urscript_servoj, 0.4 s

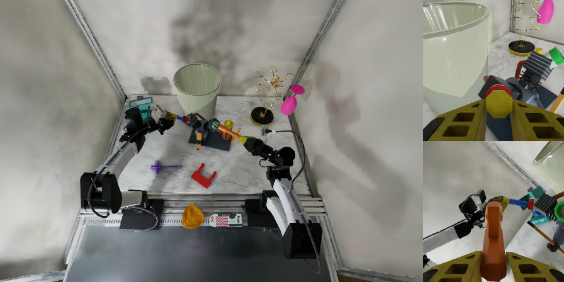R joints 1 42 19 40 -60 64, 225 -156 306, 48 87 14, 61 -22 -76, 18. L joints -2 74 47 11 48 14, 364 155 272, 60 -78 -18, -80 -60 -2, 18. Camera -172 -11 952, 51 -2 -86, 0 -100 2
servoj([0.0239, 0.7256, 0.3251, 0.6925, -1.0521, 1.1196]) # right
rq_move(207) # right
servoj([-0.0369, 1.2864, 0.8201, 0.1847, 0.8348, 0.2403]) # left
rq_move(206) # left

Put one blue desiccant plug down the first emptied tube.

rq_move(255) # right
servoj([-0.0518, 1.3580, 0.6956, 0.5284, 0.8442, 0.1342]) # left
rq_move(255) # left
